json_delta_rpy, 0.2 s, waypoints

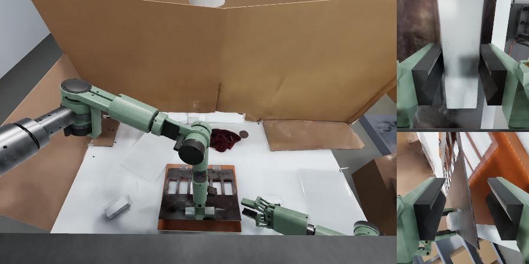R 315 -173 84, 45 80 -40, -45 -18 -87, 35. L 299 -6 97, -31 0 -95, -95 -1 31, 30. Base. Head 0 52. Camera 106 -1 783, 62 0 -78, 1 -100 0

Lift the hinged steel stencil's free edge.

{"right": {"position": {"x": 22.5, "y": 26.2, "z": -12.0}, "rotation": {"roll": 0.0, "pitch": -0.1, "yaw": -0.1}, "grip": 0.23}, "left": {"position": {"x": 0.8, "y": 0.2, "z": 0.9}, "grip": 0.28}, "head": {"pan": 0.0, "tilt": -0.1}}
